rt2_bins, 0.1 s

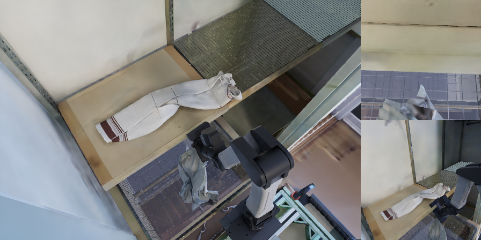R 321 -38 -84, 65 -1 -76, 0 -100 1, 0. Camera 76 256 920, 37 -28 -89, -60 -80 0

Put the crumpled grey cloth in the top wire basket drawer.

0 130 140 127 128 128 132 255
